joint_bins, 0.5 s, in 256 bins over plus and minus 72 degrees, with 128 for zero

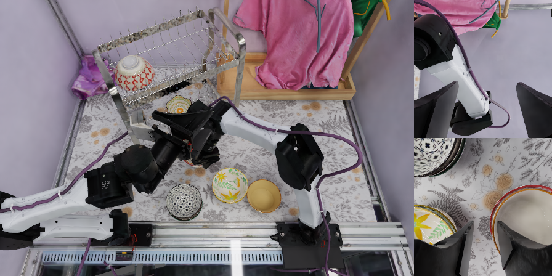R joints 49 117 96 -62 -30 -67, 224 41 95, -30 41 -86, 87 50 -6, 32. L joints -76 53 59 -7 -44 -90, 166 27 429, 86 -51 2, -3 -1 100, 77. Camera -181 12 965, 50 1 -87, 0 -100 -1

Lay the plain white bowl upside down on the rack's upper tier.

128 128 126 131 130 127 92 128 128 128 128 128 128 217
